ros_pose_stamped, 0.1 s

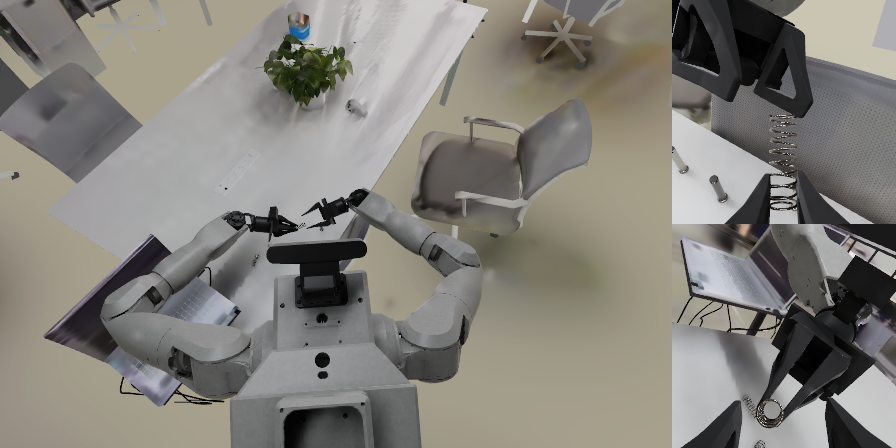R 518 55 238, -38 92 -2, 79 34 51, 47. L 511 105 206, -3 -96 -29, -100 3 -1, 15. Camera -122 -24 1362, 48 -2 -88, -7 -100 -2
right_pose: {position: {x: 0.5177, y: 0.0554, z: 0.2381}, orientation: {x: -0.227, y: -0.676, z: -0.530, w: 0.460}}
right_gripper: {position: 0.0469}
left_pose: {position: {x: 0.5107, y: 0.1049, z: 0.2062}, orientation: {x: 0.556, y: -0.580, z: 0.417, w: 0.426}}
left_gripper: {position: 0.0150}

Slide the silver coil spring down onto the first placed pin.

right_pose: {position: {x: 0.5119, y: 0.0638, z: 0.2272}, orientation: {x: -0.229, y: -0.678, z: -0.524, w: 0.463}}
right_gripper: {position: 0.0470}
left_gripper: {position: 0.0077}
